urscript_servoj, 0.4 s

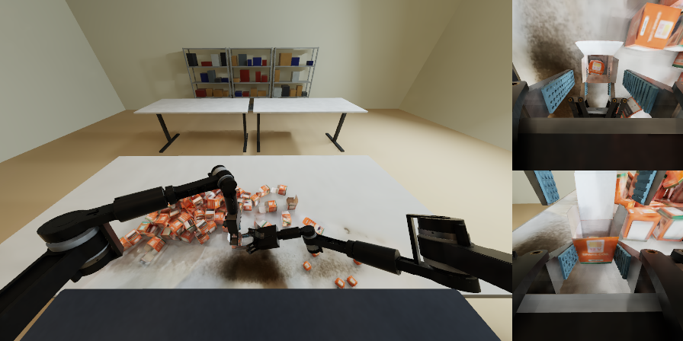R joints -49 76 -49 157 38 -122, 450 89 23, 4 92 -40, 100 -4 0, 47. L joints 13 81 -65 101 -83 34, 452 97 81, -1 0 -100, 100 -3 -1, 72. Torso joints 404. Base. Camera 108 1 772, 78 0 -63, 0 -100 0
servoj([-0.8482, 1.3259, -0.8495, 2.7448, 0.6645, -2.1329]) # right
rq_move(112) # right
servoj([0.2301, 1.4209, -1.1383, 1.7577, -1.4476, 0.5987]) # left
rq_move(38) # left
set_torso([0.404])
set_base([0.000, 0.000, 0.0000])

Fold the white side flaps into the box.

servoj([-0.8487, 1.3223, -0.8523, 2.7366, 0.6590, -2.1277]) # right
rq_move(118) # right
servoj([0.2402, 1.4185, -1.1351, 1.7655, -1.4415, 0.6013]) # left
rq_move(52) # left
